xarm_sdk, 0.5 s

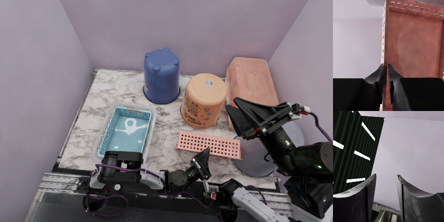R 124 -172 584, 78 55 28, 23 16 -96, 38. L 145 -186 194, 61 -79 10, 9 -6 -99, 9. Camera -137 -14 939, 54 3 -84, 8 -100 2
right.set_servo_cartesian([123.7, -171.8, 583.8, -73.4, -0.1, -54.8])
right.set_gripper_position(357)
left.set_servo_cartesian([145.4, -186.3, 194.2, -84.1, 1.8, -142.1])
left.set_gripper_position(89)

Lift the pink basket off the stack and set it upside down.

right.set_servo_cartesian([123.7, -171.8, 583.8, -73.6, -0.1, -54.9])
right.set_gripper_position(355)
left.set_servo_cartesian([119.0, -174.9, 125.8, -92.0, -0.6, -140.3])
left.set_gripper_position(245)
